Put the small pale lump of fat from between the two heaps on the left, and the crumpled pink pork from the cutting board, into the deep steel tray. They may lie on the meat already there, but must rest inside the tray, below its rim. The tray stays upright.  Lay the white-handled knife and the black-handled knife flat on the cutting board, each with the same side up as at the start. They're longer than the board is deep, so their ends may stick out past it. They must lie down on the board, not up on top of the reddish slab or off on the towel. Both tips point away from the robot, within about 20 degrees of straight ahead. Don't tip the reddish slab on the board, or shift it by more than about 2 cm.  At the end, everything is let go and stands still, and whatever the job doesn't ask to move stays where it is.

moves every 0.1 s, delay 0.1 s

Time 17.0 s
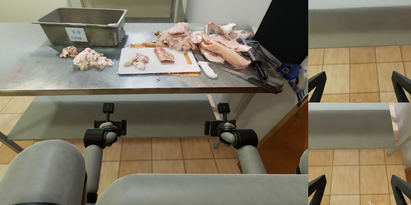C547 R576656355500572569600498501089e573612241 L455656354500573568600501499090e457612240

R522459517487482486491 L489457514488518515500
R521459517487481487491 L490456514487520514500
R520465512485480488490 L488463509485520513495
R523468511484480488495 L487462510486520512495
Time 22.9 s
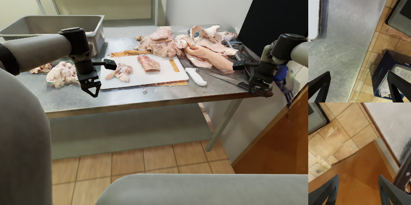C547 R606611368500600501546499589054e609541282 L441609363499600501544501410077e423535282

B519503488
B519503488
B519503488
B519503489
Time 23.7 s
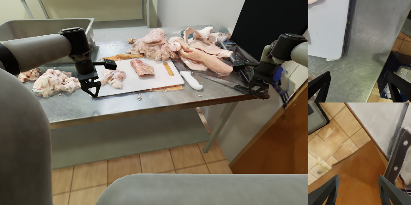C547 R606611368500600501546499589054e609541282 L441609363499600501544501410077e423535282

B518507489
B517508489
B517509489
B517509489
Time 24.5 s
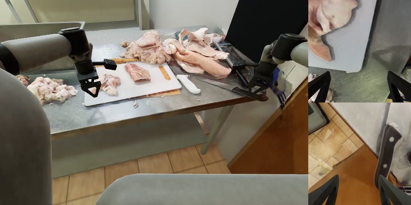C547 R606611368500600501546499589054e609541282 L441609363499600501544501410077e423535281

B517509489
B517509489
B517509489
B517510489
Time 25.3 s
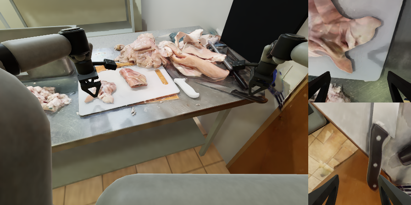C547 R606611368500600501546499589054e609541282 L441609363499600501544501410077e423535282

B517509489
B517509489
B517509489
B517509489
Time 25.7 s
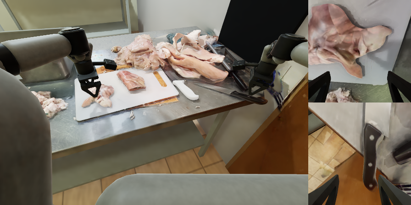C547 R606611368500600501546499589054e609541282 L441609363499600501544501410077e423535282

B517509489
B517509489
B517510489
B517510489
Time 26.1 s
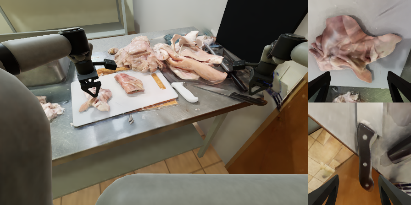C547 R606611368500600501546499589054e609541282 L441609363499600501544501410077e423535282

B517510489
B517509489
B517509489
B512507492
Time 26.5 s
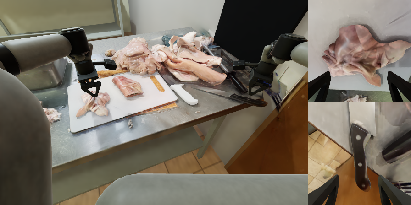C547 R606611368500600501546499589054e609541282 L441609363499600501544501410077e423535281

B508505496
hold
hold
hold
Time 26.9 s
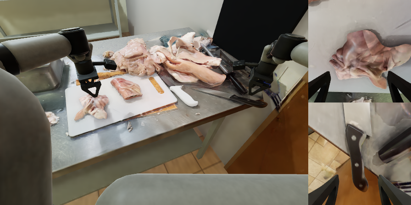C547 R606611368500600501546499589054e609541282 L441609363499600501544501410077e423535281

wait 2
R498501500 L499501498
R496503501500498500500 L498502496500498500500
R494505502 L498504495500497500500
R493506502500497500500 L498505494500496499500
R494505501 L498504496
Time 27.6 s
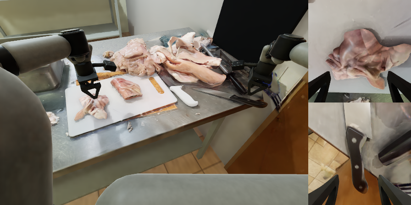C547 R605612369500600501545499590054e609541282 L440610361500600499545499411077e422535281

R496505501 L497504496
R496506501500498499500 L497503497501497501500
R495508502500497499500 L497504497501496501500
R495508502 L498504497501497500500
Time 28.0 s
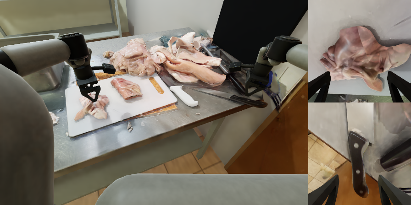C547 R603614369500600500543500590054e608542283 L440612360500600499548499412077e421536280

R496508502500498500500 L498504497
R496508502 L497504497500497500500
R496508502501498500500 L497505496500497500500
R496506502 L498504498
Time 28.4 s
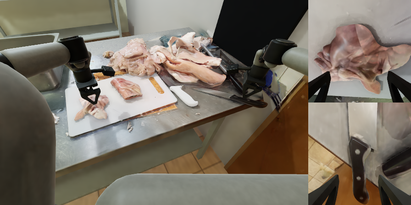C547 R602616369500600500541500591054e608544284 L439614358500600499550499414077e421537280

R497506502501498500500 L498504498501498501500
R497506502 L499504499
R496507503500498499500 L499505498501498500500
R498505502 L499503499
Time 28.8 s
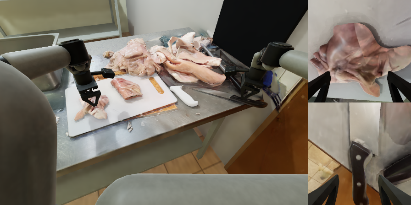C547 R601619369500600500540500592054e607545284 L439616357500600500552500414077e420538279

R497506501 L498503499
R497507501 L499504500
R498509501501498500500 L499506500
R499509501 L499507500
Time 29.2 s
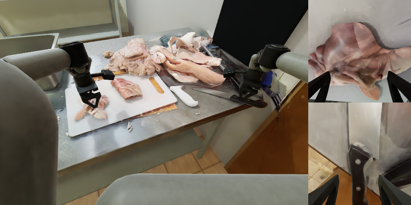C547 R600621370500600500539500592054e607546285 L439618357500600500553500415077e420539279

R500508501 L499507500
R500507501 L499506501
R499508502 L500506501
R499508502 L500507502
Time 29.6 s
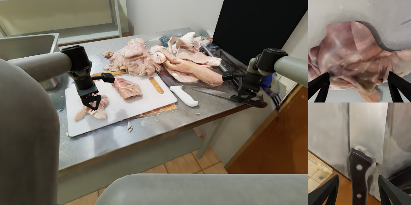C547 R600624369500600499538500592054e606548285 L438621356500600499553500415077e420541279

R499508502 L500507502
R500507502 L499507502
R500506503 L499507503
R500500500500500500500 L500500500
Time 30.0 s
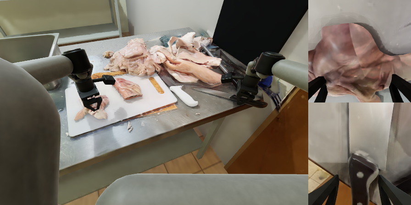C547 R600627369500600499538501592054e606549285 L439623356500600500553499415077e420542279

R500500500 L500500500
hold
hold
R500499501500500500460 L500499501500500500460
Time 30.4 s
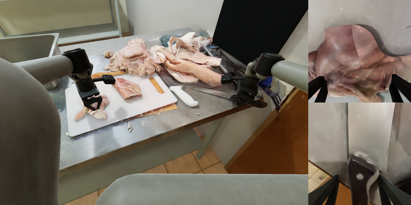C547 R600628369500600499538501592054e606550285 L439623357500600500553500415077e420542279

R500499501500500500460 L500499501500500500460
R500499501500500500460 L499499501500500500460
R499499501501500500466 L500499501500500500460
R499499501501500500466 L500499500500500500467
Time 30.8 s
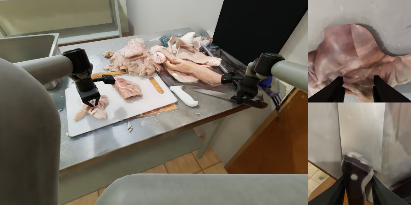C547 R600628369500600499538501592035e606550285 L439623357501600500553500415032e420542280

R500499500500500500466 L500499500500500500471
L500499500500500500471
L500499501500500500471
hold
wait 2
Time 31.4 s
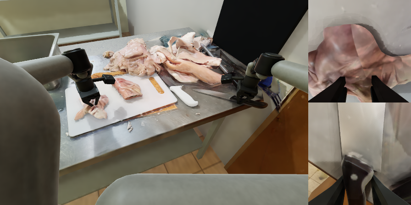C547 R600628369500600499538501592035e606549285 L439623357501600500553500415029e420542280

hold
R501494499 L500494499
R502489499 L500490500
R506475498 L499477500
R511464496 L498466500
R502450493501502499490 L492448502503497502490
R488445488500504500490 L485436504506495504490
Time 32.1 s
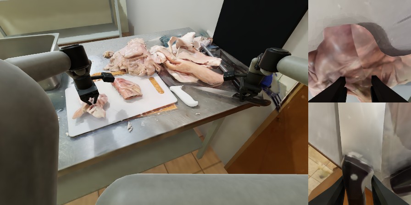C547 R601621367500600499538501593035e608546284 L438618356500600499553499415029e420538278

R463464483499505501490 L480434502506493504490
R451484482499507501490 L477436501506492504490
R442498479498507501490 L472440500506492504490
R438500481499506501490 L469443501507493505490
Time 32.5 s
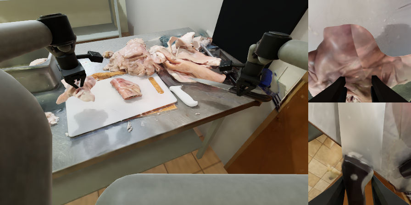C547 R587610360499600498546503589035e608539282 L430596357495600505560507420029e418527273

R438495484500506501490 L457457500507493505490
R439493486501506501490 L447469500506493504490
R439495484500506501490 L439482498505493504490
R436497481499506501490 L436488497505493504490
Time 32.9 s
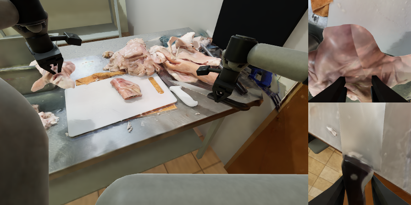C547 R563610353497600497555504583035e602543288 L414582357490599512565516426030e417520267

R436498481499506502490 L439491497504494504490
R437494482500508500490e465491525 L439491498504494504490
R428491480500509500490e458485526 L440490499505494504490
R416490474498509500490e445456525 L438488500506494505490
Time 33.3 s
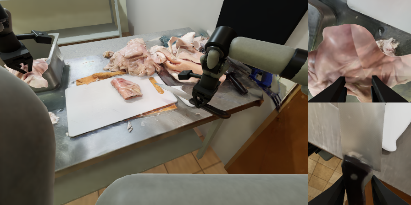C547 R545613347495600495560507579035e593541295 L391581356486598515570521432030e415520264

R410489474499510501490e431434521 L440489499505494504490
R412485480500513499490e420425515 L443490499505495504490
R430482490503513497490e425434508 L455491500504496503490
R447483499505510497490e437451501 L465492501503497503490
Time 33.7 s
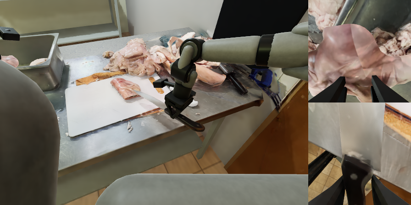C547 R519615336491599489567514573035e577529301 L368578355480596520574528439030e414522264

R469487502504504498490 L479495502502499502490
R485494501 L487495501
L495494501
Re494491497 L497493501
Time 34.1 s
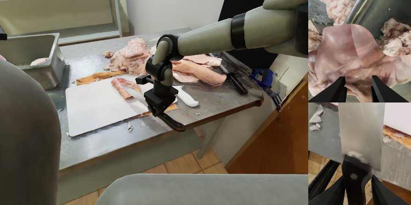C547 R506611335492599493571510569035e562519301 L360578356477595521574531441030e414524266

R500498501e495491497 L499493502
R499496501 L499493501
R497495501 L499493501
R498496501 L499493500
